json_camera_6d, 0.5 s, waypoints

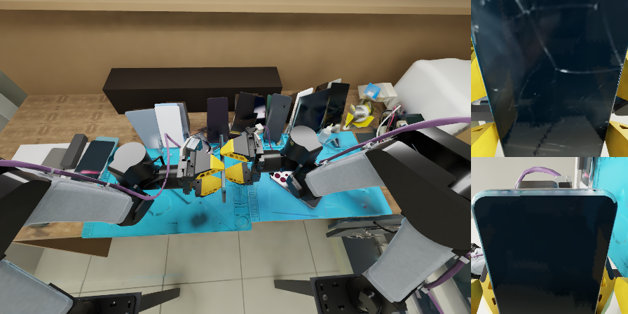R -24 14 477, -100 3 -6, -3 54 84, 93. L -38 42 457, 100 -4 8, 4 -55 -84, 72. Camera 565, 4 -53 -85
{"right": {"position": [-0.024, 0.014, 0.477], "rotation": [-0.062, -0.839, 0.540, -0.032, 0.543, 0.839], "gripper": 0.093}, "left": {"position": [-0.038, 0.042, 0.457], "rotation": [-0.073, -0.836, 0.543, 0.044, -0.547, -0.836], "gripper": 0.072}}

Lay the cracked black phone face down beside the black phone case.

{"right": {"position": [-0.024, 0.014, 0.477], "rotation": [-0.062, -0.839, 0.540, -0.032, 0.543, 0.839], "gripper": 0.070}, "left": {"position": [-0.038, 0.042, 0.457], "rotation": [-0.073, -0.836, 0.543, 0.044, -0.547, -0.836], "gripper": 0.066}}
